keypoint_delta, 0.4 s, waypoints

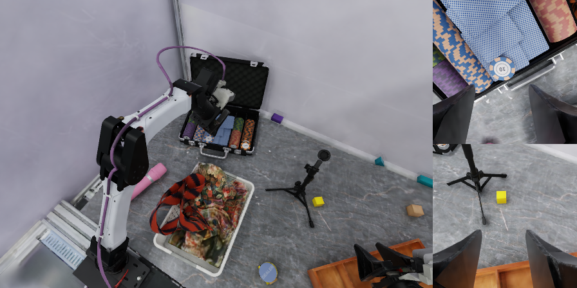R 368 608 111, -7 19 98, 100 1 7, 50. L -30 678 532, 30 90 32, 70 2 -72, 60. Camera 786, 0 83 56, 100 0 0

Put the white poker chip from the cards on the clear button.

R500500500504500500495499500 L498514505508493502517496499
